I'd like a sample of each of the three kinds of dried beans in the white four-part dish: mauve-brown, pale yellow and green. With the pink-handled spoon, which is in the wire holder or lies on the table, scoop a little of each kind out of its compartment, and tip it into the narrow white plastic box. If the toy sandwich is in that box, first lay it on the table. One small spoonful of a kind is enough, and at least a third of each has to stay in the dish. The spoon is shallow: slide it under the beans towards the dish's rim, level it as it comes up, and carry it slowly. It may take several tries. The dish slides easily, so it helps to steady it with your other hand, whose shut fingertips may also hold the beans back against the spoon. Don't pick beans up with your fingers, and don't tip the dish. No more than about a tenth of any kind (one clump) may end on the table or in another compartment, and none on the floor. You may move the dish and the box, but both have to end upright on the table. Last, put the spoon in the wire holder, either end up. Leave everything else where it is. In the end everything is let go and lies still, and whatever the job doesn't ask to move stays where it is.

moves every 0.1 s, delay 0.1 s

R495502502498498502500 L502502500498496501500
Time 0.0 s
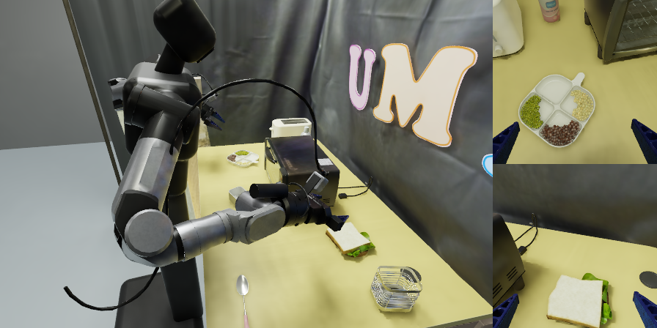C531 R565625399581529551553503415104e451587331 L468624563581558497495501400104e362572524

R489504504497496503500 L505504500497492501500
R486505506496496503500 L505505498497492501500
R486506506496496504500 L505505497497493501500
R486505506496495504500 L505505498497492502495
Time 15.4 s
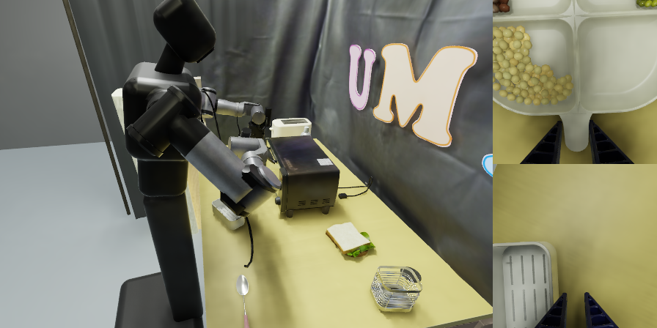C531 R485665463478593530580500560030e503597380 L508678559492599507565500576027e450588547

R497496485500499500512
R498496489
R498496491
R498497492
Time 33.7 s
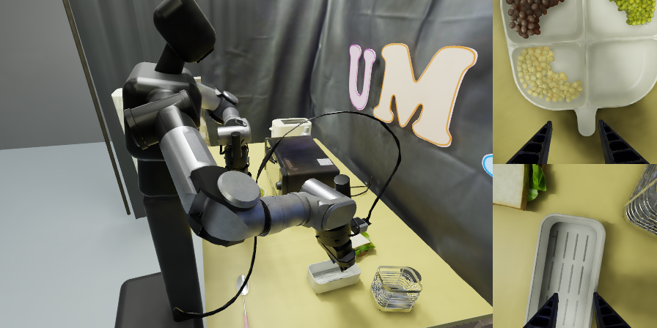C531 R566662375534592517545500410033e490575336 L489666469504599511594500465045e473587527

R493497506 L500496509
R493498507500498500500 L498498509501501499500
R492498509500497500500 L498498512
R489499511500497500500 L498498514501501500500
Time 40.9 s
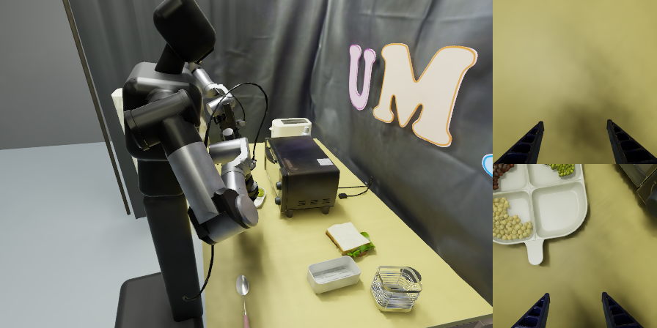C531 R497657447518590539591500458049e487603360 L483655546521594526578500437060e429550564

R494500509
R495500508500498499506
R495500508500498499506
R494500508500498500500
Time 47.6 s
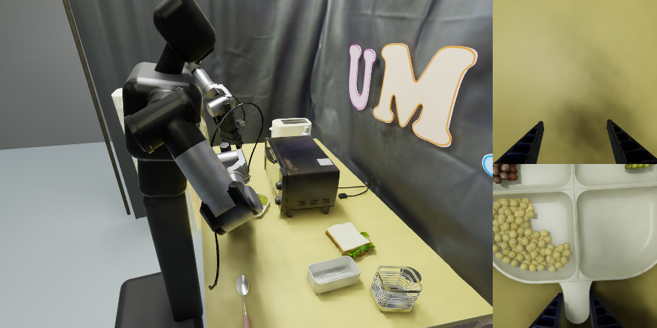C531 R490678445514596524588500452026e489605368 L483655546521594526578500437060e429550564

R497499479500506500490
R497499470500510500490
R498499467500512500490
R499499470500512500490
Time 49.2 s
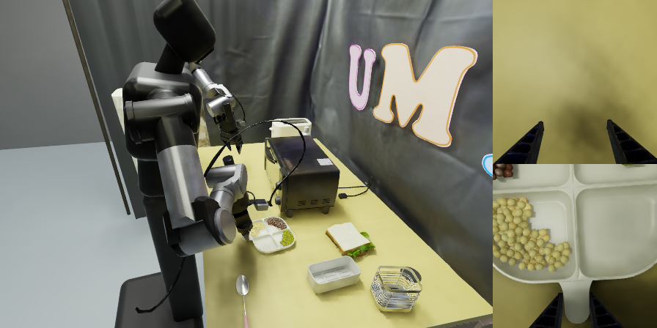C531 R500678416526596506524500403025e475603351 L483655546521594526578500437060e429550564

R524499508500516499490
R523499509500516499490
R524498511500515500490
R524499511500515500490
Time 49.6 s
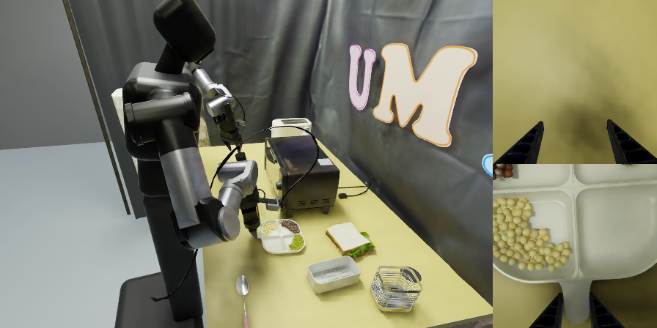C531 R509678420527596500501500400025e477607359 L483655546521594526578500437060e429550564

R526499513500515499490
R523499512500513499490
R516498508500508499490
R513499506500506500490e514497510
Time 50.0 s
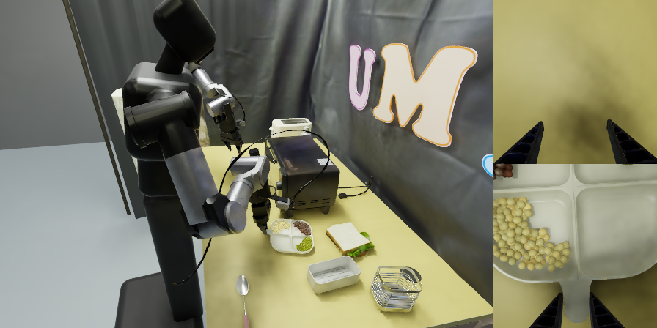C531 R518678425527596495484500401025e481610368 L483655546521594526578500437060e429550564

R513499507500507500490e515496511
R513499507499506499490
R508499506500504500490
R508499504500503500490
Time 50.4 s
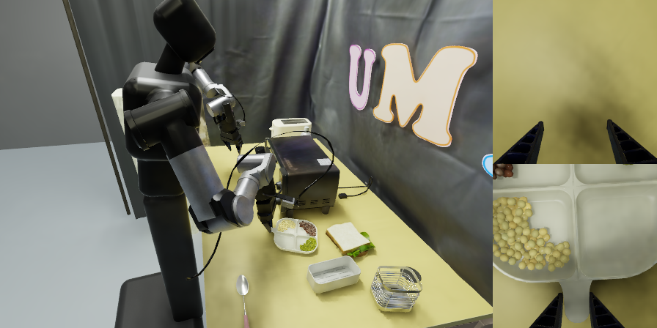C531 R522678427526596493475500403025e485609372 L483655546521594526578500437060e429550564

R508499504500503500490
R507499505500503499490e511495505
R506499505500503499490e512494504
R507499504500502500490
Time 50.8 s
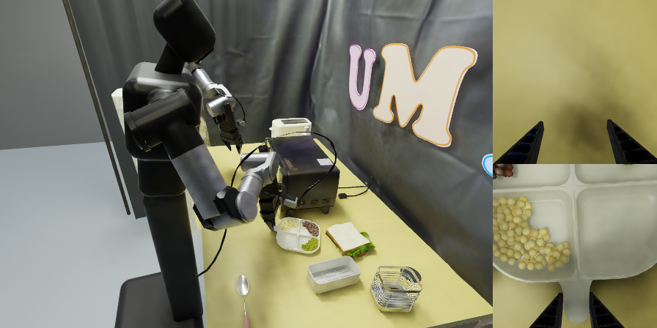C531 R525678429526596492471500404025e488608374 L483655546521594526578500437060e429550564

R505499503
R503499502
R501499502
R500499502
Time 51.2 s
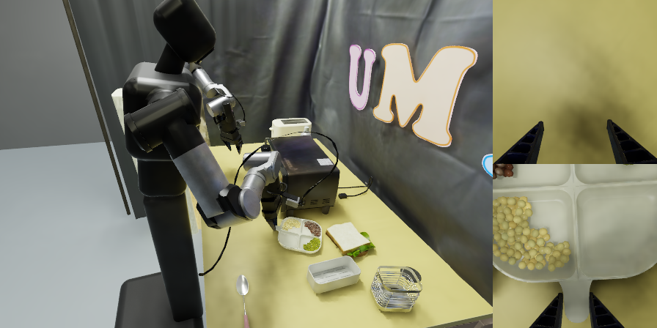C531 R526678429526596492470500405025e489608375 L483655546521594526578500437060e429550564

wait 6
R500499500500500499515
R500499500500500499515
R499501499499500500512
R499501499
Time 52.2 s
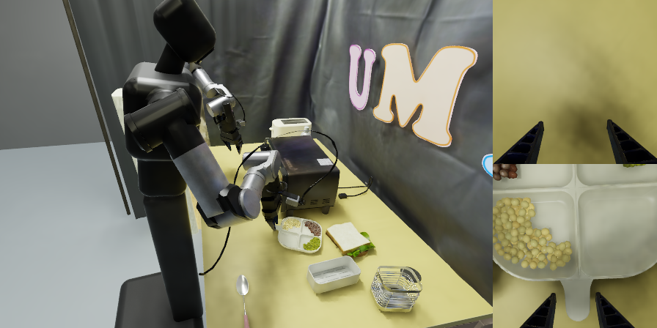C531 R526677430527596492470500405038e489608375 L483655546521594526578500437060e429550564

hold
hold
hold
R499482497498493502500
R498464494497486505500
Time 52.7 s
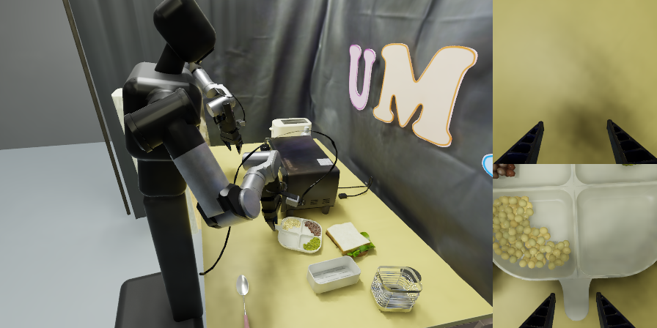C531 R525675429525596490474497403038e491606373 L483655546521594526578500437060e429550564

R499472487497483504500
R495489477497483504500e514479474
R490498470496484505500e512476469
R493498471496483504500
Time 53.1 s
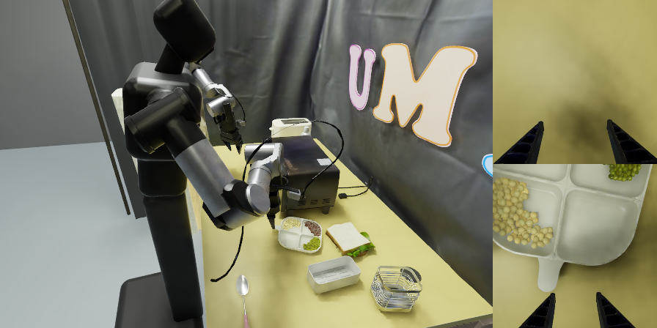C531 R523668418519598491502490400038e496599364 L483655546521594526578500437060e429550564

R490499472496482504500
R489499471496483505500
R489499471496483505500e506475475
R490499471496484505500e506472476
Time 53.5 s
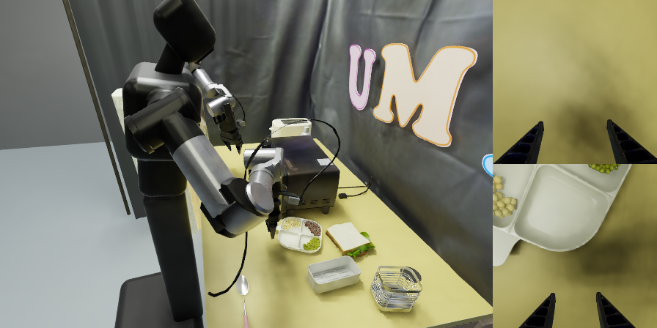C531 R518668406514598489528486405038e497590354 L483655546521594526578500437060e429550564

R491499471496483505500
R490499471497483505500
R489499470496483505500
R489500471496483505500
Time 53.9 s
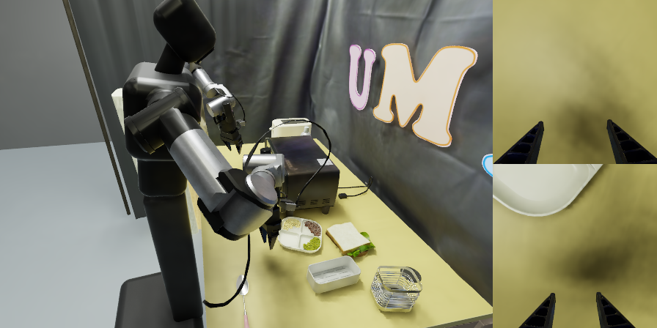C531 R515667393511599487553483417038e496581345 L483655546521594526578500437060e429550564

R489500471496483505500
R488499470496484505500
R488499471496484505500
R488500471496483505500
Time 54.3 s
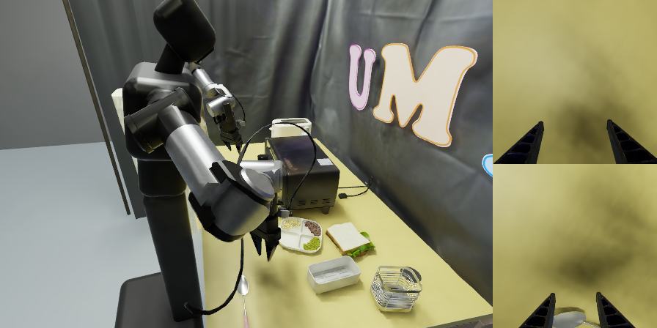C531 R511667382508598483571483431039e494575339 L483655546521594526578500437060e429550564

R488500471496483505500
R488499470496484506500
R489499470496484506500
R489500470496483505500
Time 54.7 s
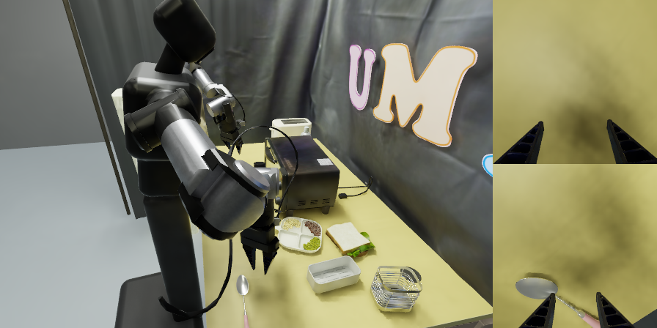C531 R507667369505598479587485453039e491567334 L483655546521594526578500437060e429550564

R488500471496483505500
R488500471496484505500
R489499471496484505500
R488499470496483506500
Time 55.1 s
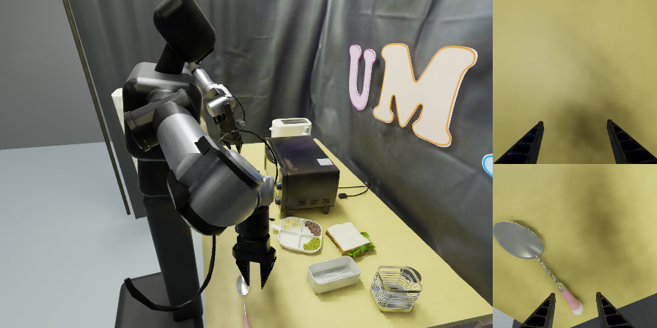C531 R503666355504596473598490481039e487559330 L483655546521594526578500437060e429550564

R489500473497485505500
R490500477497488504500
R491500482497490504500
R495500491499495502500
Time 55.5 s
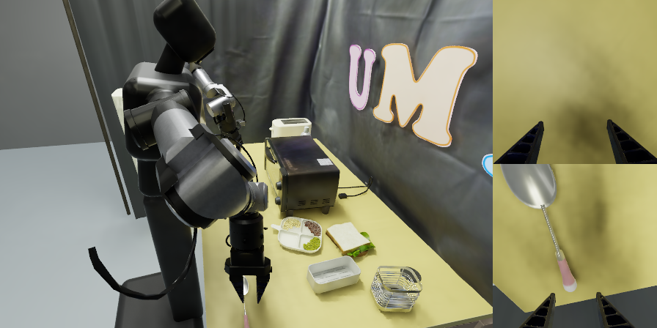C531 R500666347504595469600495497039e485554328 L483655546521594526578500437060e429550564

R496500493500496501500
R496500491499494502500
R495500491498494502500
R497500493499496501500
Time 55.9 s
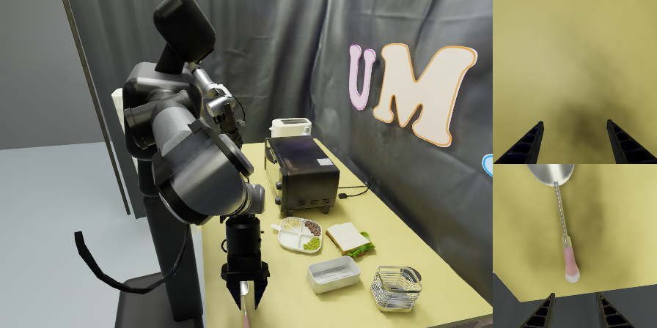C531 R499666343504595468600497504039e483552327 L483655546521594526578500437060e429550564

R496500494500496502500
R497500493499496502500
R497500493499496501500
R497500494499497501500
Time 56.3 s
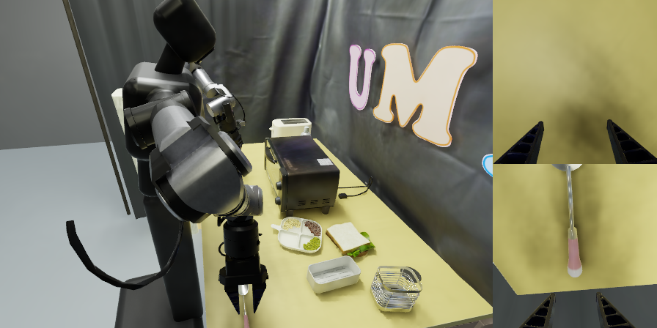C531 R498666341504594467599499510039e483551327 L483655546521594526578500437060e429550564

R497500497
hold
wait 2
R501510497500500500494
R502518495500500500494
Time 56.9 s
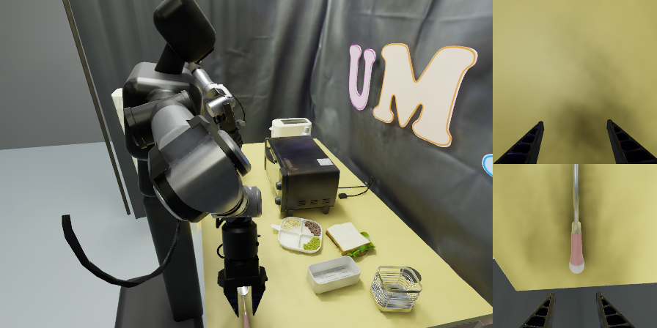C531 R497669339504594467599500511035e483553327 L483655546521594526578500437060e429550564

R501519495
R501516496499500500500
R501511497
R501509496499499500494
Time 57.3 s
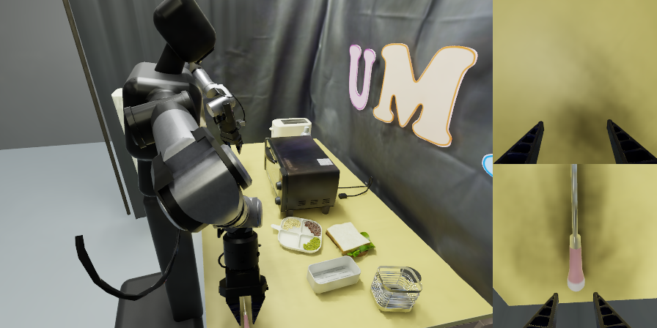C531 R498674338504594466599500511033e483557327 L483655546521594526578500437060e429550564

R501508496500499500494
R500508498
R501507497
R500507498
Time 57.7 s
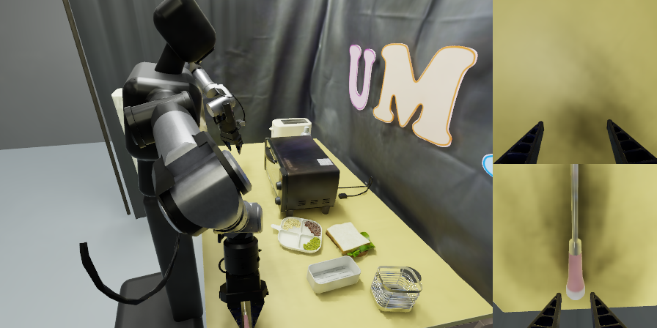C531 R498677337504594467599500512028e483559327 L483655546521594526578500437060e429550564

R500507497
R500505499
R501502499500500500472
R501500500500500500472
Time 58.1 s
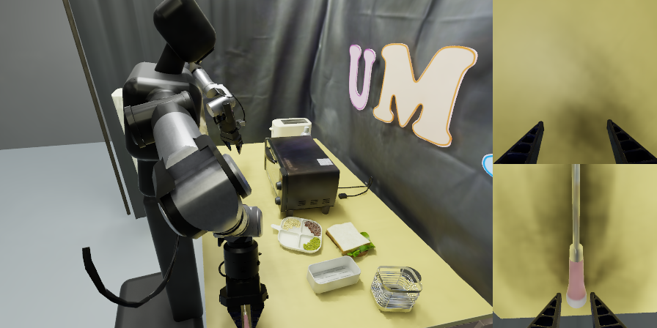C531 R498679336504594466599500512017e483560328 L483655546521594526578500437060e429550564

R500500500500500499483
R500500500500500499483
R499500501500500500483
hold
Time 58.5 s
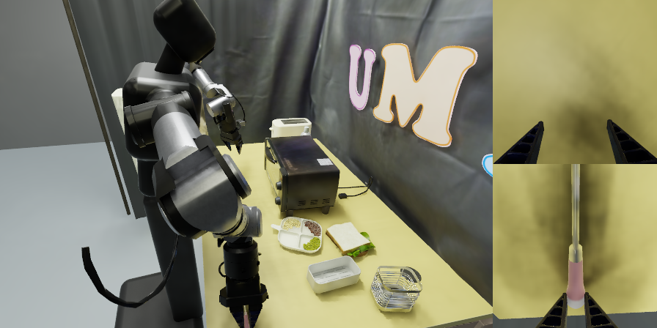C531 R498679336505594466599499512017e483560327 L483655546521594526578500437060e429550564

hold
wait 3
R502490504500502500490
R504480507500503500490
R511485514500509499490
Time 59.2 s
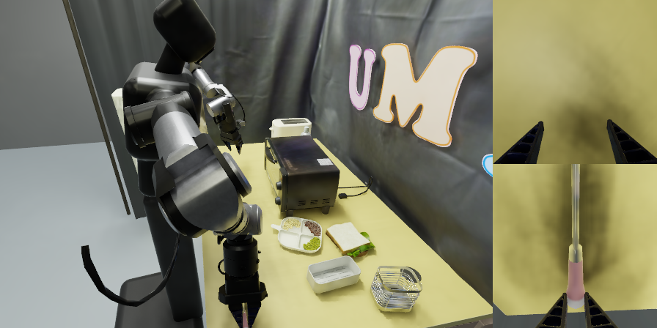C531 R498675338502594466600500507017e484560328 L483655546521594526578500437060e429550564

R511494519500515500490
R514499523500517499490
R515500521500518499490
R514500521500518499490
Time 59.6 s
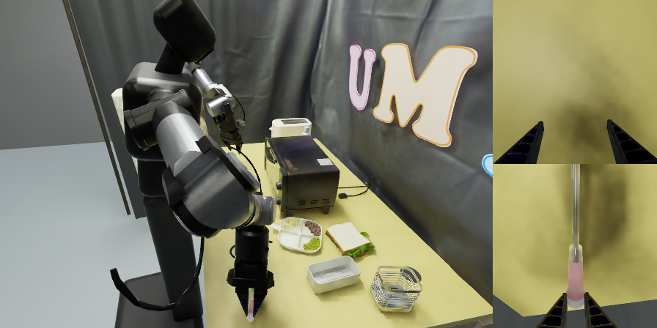C531 R502674347493594466598501481017e488564332 L483655546521594526578500437060e429550564

R515499520500519498490
R514500521500519499490
R515500520500518499490
R514500521500518499490
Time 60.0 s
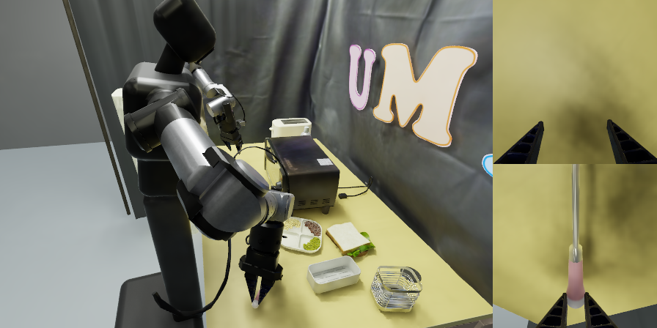C531 R506674356485594470589500455017e493570336 L483655546521594526578500437060e429550564

R513500520500519500490
R513501520500518500490
R514502519500517499490
R510509514500511499490
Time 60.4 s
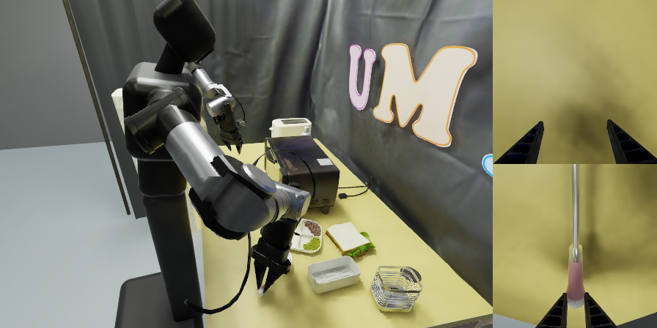C531 R510675364478594474577500436017e496575341 L483655546521594526578500437060e429550564

R507515508500505499490
R503510503
R502504500
R502503499
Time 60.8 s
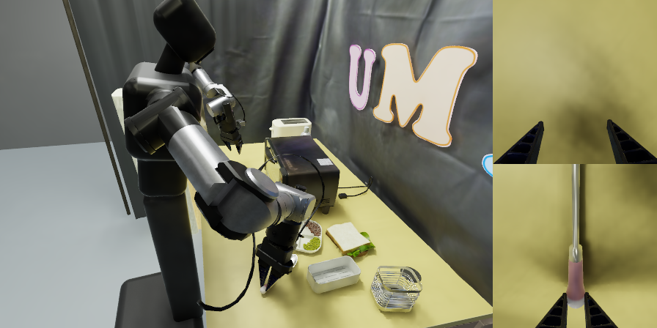C531 R511679366477594475574500433017e497578344 L483655546521594526578500437060e429550564

R501502500500501500519
R501501500500501500519
R501500500500500500515
hold
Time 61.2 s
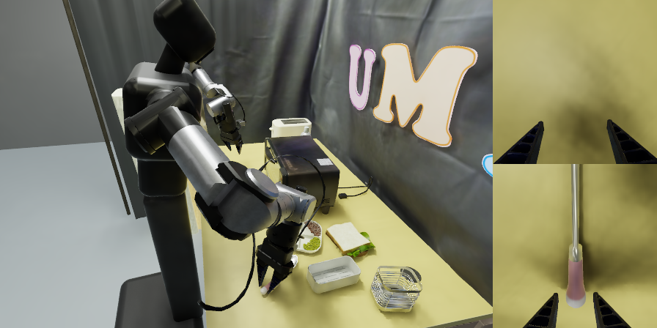C531 R511679366477594475574500432035e497578343 L483655546521594526578500437060e429550564

hold
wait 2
R500499500505500495500
R500498500511500489500
R498497499513500488500
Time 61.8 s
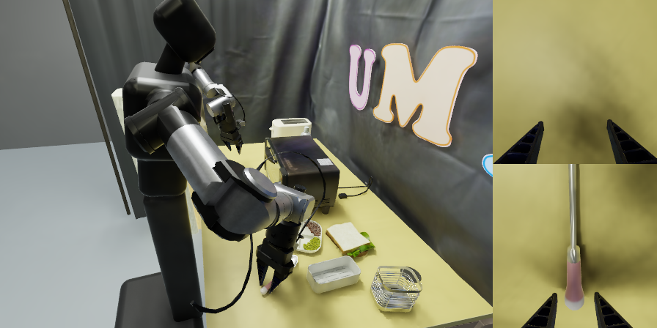C531 R512679366487598485573499432035e492573338 L483655546521594526578500437060e429550564

R496497501513500489500e473476473
R497497500513500488500e473475476
R497497500513500488500
R496497500513500489500
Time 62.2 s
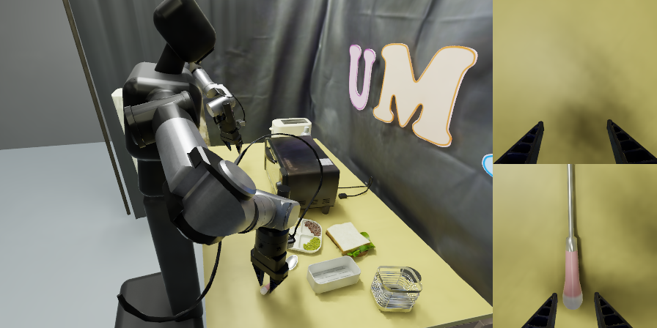C531 R513678366504600502573499432035e483563329 L483655546521594526578500437060e429550564

R496497500513500489500
R496497499513500489500
R495497499513499489500
R495497499513500489500
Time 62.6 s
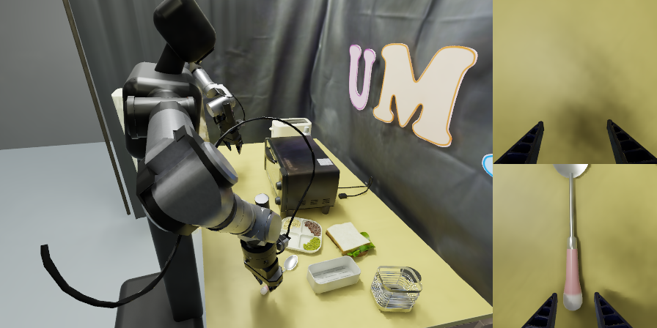C531 R513676367523594525574500432035e474554324 L483655546521594526578500437060e429550564

R495497498513500489500
R496497496512500489500
R496498497512501489500
R498498496512501488500
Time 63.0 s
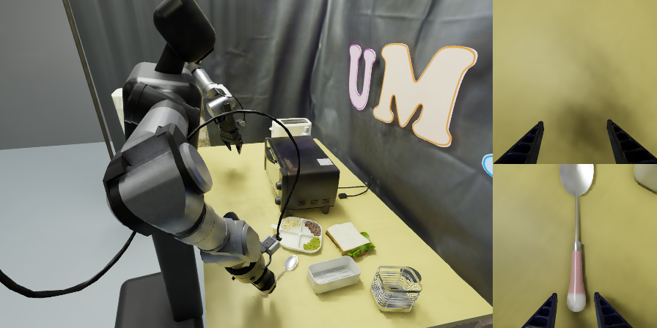C531 R512674367539582543574500433035e462555321 L483655546521594526578500437060e429550564

R499497495512501488500
R499497495513501488500
R499497495513501488500
R499498495512501488500
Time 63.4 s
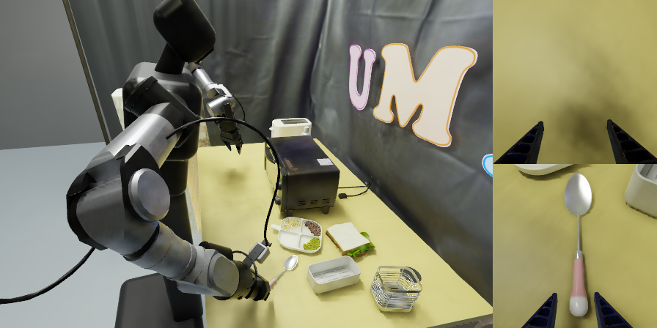C531 R512672367552563557574500433035e448565322 L483655546521594526578500437060e429550564

R500498496512501488500
R500498497512501489500
R499498496512500489500
R499499497507500493500
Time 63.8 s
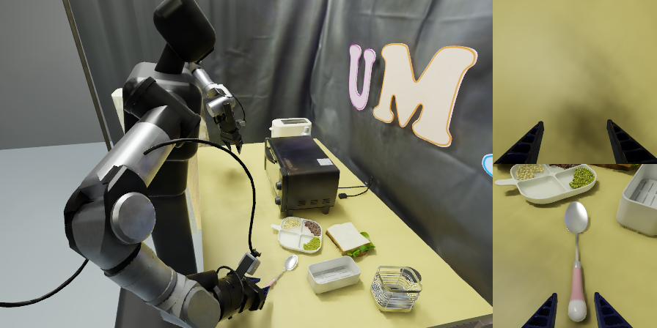C531 R511671367561544566574500432035e443573325 L483655546521594526578500437060e429550564

R499502497
hold
hold
hold
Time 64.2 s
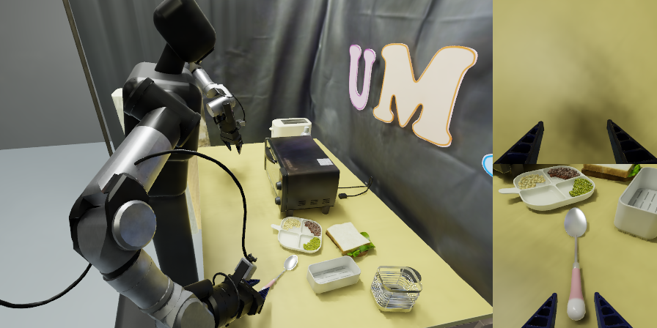C531 R511672366562542566573500432035e442578327 L483655546521594526578500437060e429550564

R502506502
R504511504
R504511504
R502506502
R501505502500500500494
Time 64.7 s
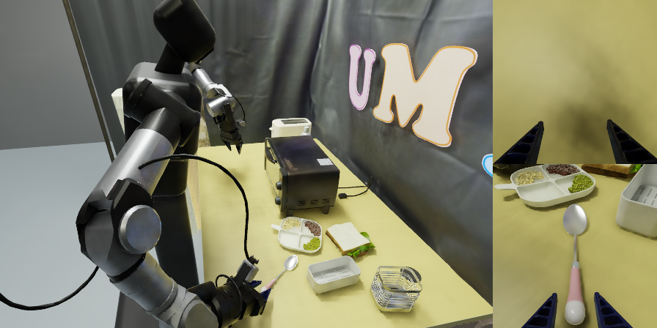C531 R513675367562542567573499432035e443581328 L483655546521594526578500437060e429550564

R501506502500500500494
R501507503
R501507503
R502507503
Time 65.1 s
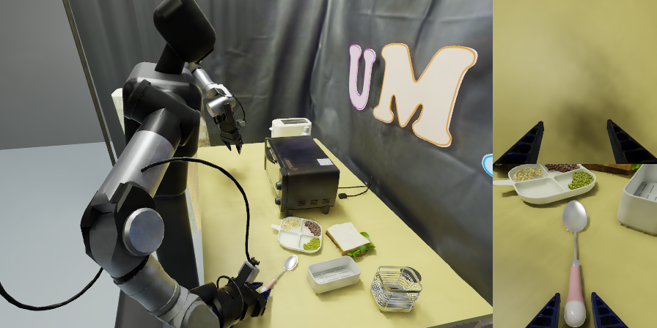C531 R513677368562542566573499432030e444583329 L483655546521594526578500437060e429550564

R502505501
R500502501500500501470
R499501500500500501470
R499500500500500500484
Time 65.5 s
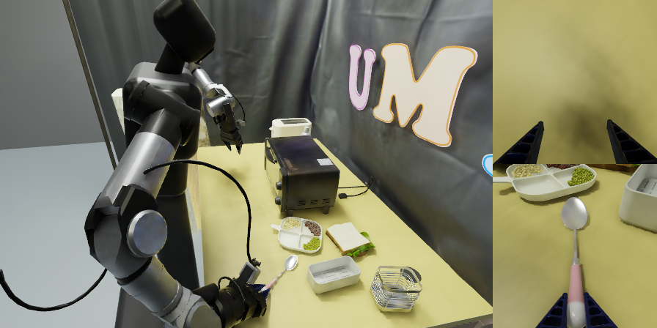C531 R514679368562542566573499432017e444581328 L483655546521594526578500437060e429550564

R499500500500500500484
R499500500500500500484
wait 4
R500481504499501504490
R501463508498502507490
R501468524500504504490
R500485536500507502490
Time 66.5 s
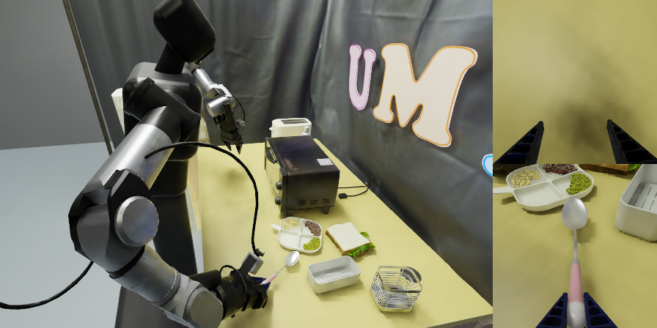C531 R514670372562548563571502429017e441574325 L483655546521594526578500437060e429550564

R499491538500508502490
R502489537500507501490
R503490537499507501490
R504491530499505501490
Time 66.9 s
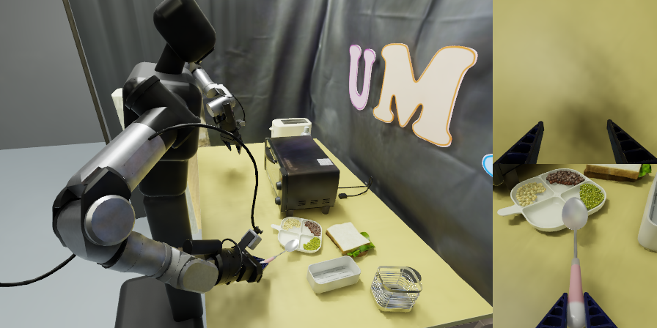C531 R514667388567552553561502421017e431575329 L483655546521594526578500437060e429550564

R505489523497502501490
R507489520494500501490
R509486514492496502490
R510485507490493502490
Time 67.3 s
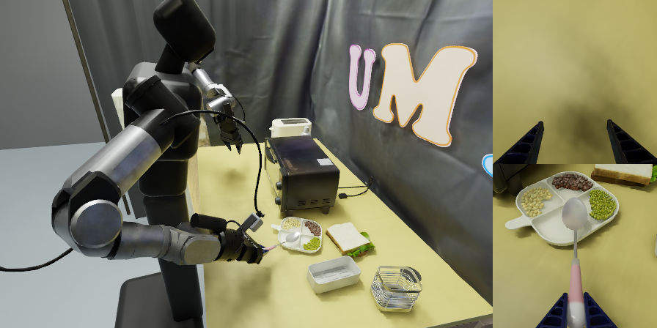C531 R515664394564558549562498422016e429577330 L483655546521594526578500437060e429550564

R512484504490491502490
R511485504490491503490
R512485504489491502490
R512485506490491502490
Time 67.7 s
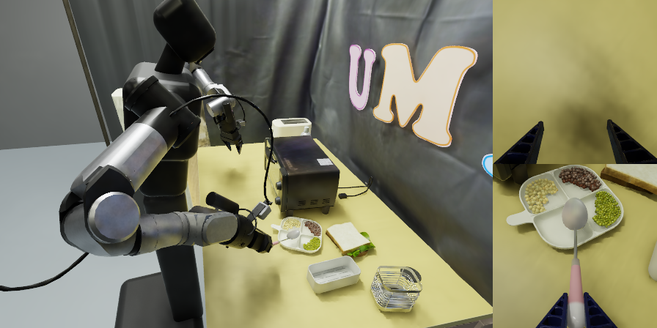C531 R519659394555569546572489431016e441572325 L483655546521594526578500437060e429550564

R512485506490490502490
R512486507489490502490
R512486508489491503490
R512486509489491503490
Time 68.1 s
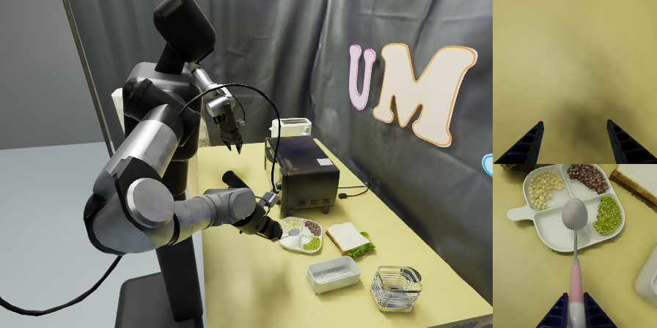C531 R523654396546579541581482444016e457567323 L483655546521594526578500437060e429550564

R513486510489490502490
R513486511490490502490
R514486511490490502490
R514487512489491502490
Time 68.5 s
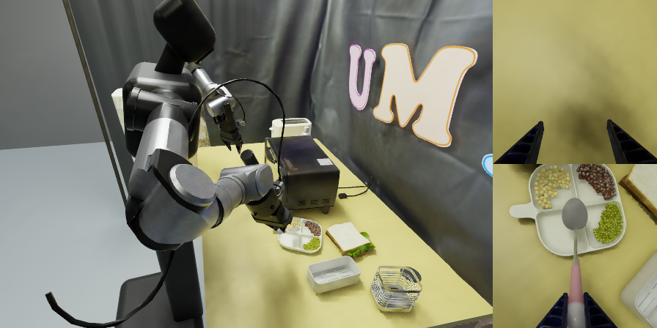C531 R528649400535588532589478461016e476566326 L483655546521594526578500437060e429550564

R515488512489491502490
R514488514490491502490
R512490510492494501490
R508494508495496501490
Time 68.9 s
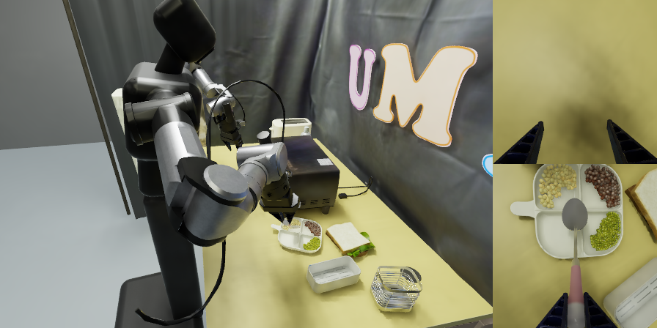C531 R532645404530592524593477473016e486569332 L483655546521594526578500437060e429550564

R506496506496497501490
R506496505496497501490
R505496505496497501490
R505497504497498501490
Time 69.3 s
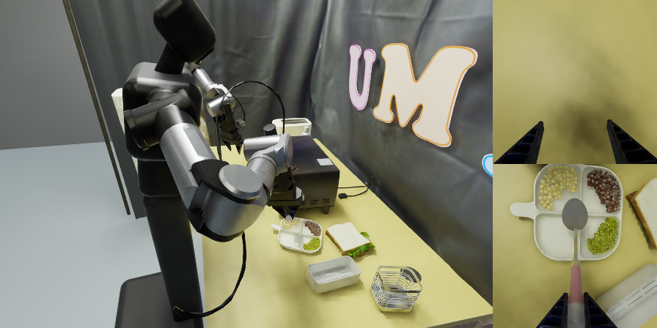C531 R534644406527594519595477479016e491572336 L483655546521594526578500437060e429550564

R503498503
R502499500
hold
hold
